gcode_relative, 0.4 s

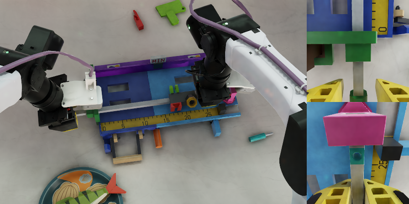R 365 -155 73, -1 3 -100, -99 -14 1, 10. L 324 141 77, 3 -32 -95, -99 -13 1, 35. Camera 3 2 859, 40 -5 -91, -3 -100 4

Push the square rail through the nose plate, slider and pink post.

T1 G91 G1 X0.5 Y-6.7 Z0.0 A0.0 B0.0 C0.0 S8.1
T2 G91 G1 X0.0 Y0.0 Z0.0 A0.0 B0.0 C0.0 S36.0
